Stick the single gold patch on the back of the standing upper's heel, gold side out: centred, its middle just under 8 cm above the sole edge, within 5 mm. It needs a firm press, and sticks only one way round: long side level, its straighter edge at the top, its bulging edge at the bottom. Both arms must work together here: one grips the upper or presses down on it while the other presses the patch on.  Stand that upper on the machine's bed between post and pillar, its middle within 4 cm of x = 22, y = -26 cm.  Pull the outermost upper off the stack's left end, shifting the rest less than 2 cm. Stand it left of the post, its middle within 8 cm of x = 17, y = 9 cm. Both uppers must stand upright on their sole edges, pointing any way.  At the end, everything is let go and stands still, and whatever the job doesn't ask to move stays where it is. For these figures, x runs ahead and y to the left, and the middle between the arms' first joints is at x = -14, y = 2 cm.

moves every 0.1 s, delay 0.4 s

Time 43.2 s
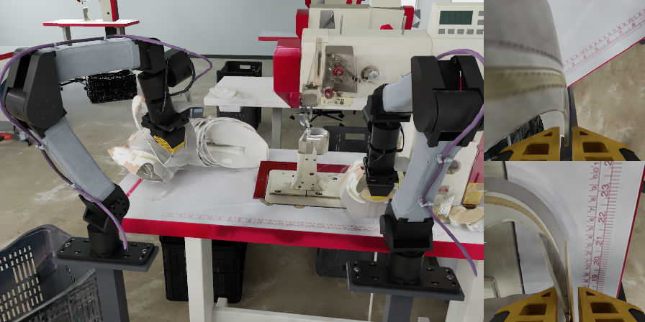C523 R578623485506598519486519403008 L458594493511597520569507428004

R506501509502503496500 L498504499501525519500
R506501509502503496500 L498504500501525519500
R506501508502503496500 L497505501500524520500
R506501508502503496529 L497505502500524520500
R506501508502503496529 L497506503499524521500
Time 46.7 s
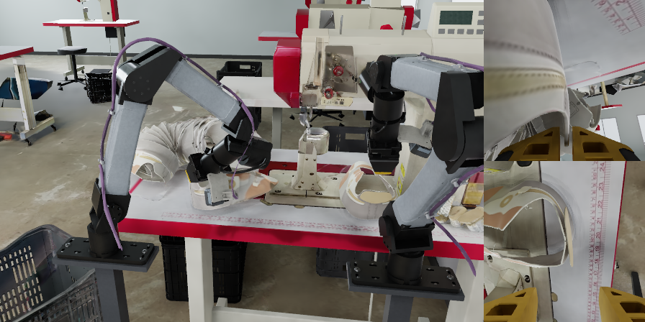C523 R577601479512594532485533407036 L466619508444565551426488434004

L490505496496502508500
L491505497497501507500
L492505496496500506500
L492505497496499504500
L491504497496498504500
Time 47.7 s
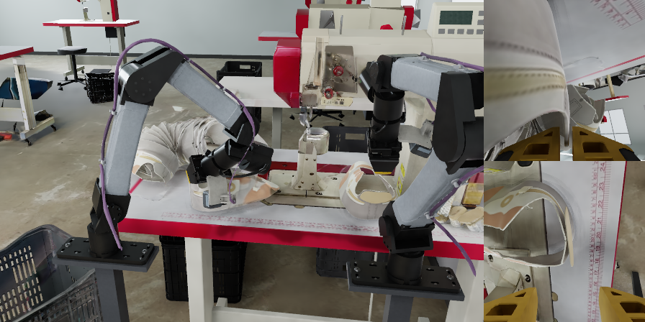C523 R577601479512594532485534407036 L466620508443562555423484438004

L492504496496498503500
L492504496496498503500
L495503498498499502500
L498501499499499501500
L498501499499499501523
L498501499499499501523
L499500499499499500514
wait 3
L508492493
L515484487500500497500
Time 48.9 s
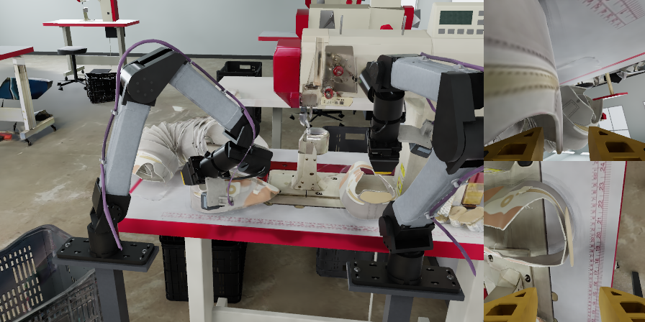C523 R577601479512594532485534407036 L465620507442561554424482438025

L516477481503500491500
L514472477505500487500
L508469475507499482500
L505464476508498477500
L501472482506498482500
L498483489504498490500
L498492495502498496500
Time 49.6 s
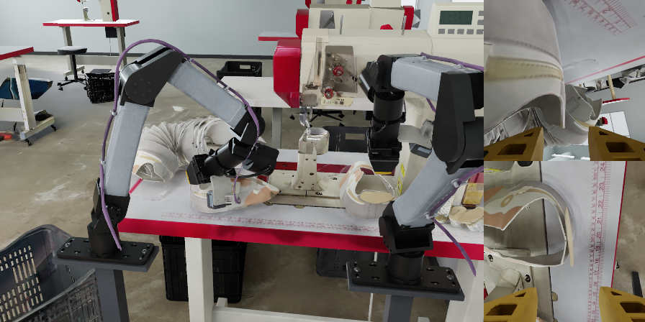C523 R577601479512594532485534407036 L470616502448565556422490438025

L498495496
L498495496
L499494496
L499495497
L500495498
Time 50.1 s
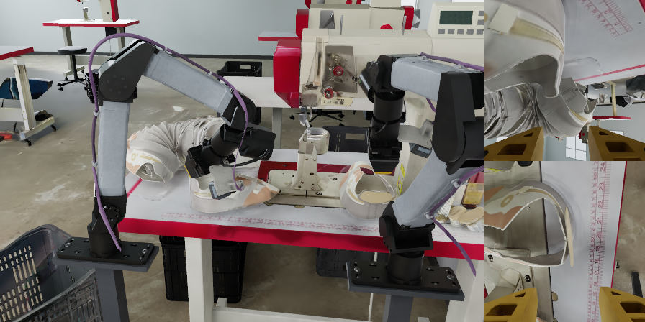C523 R577601479512594532485534407036 L470610498456569558423504437025

L499495499
L500497500
hold
hold
hold
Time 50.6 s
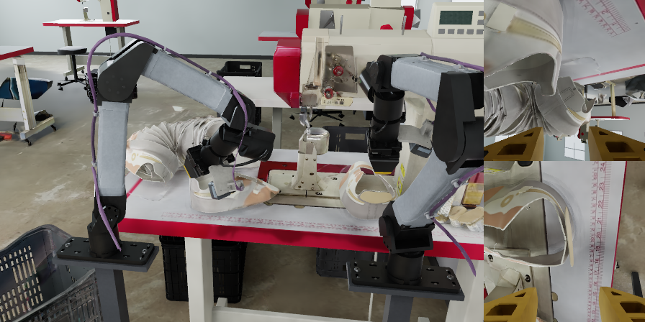C523 R577601479512594532485534407036 L470609498456569558423505436025

hold
hold
hold
hold
hold
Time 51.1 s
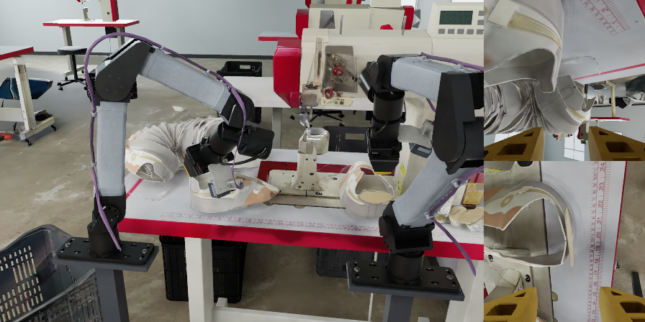C523 R577601479512594532485534407036 L470609498457569558423506436025

hold
hold
hold
hold
hold
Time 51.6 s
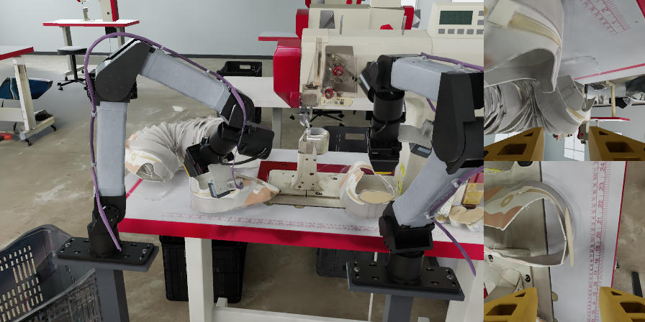C523 R577601479512594532485534407036 L470609498457569558423506436025

done
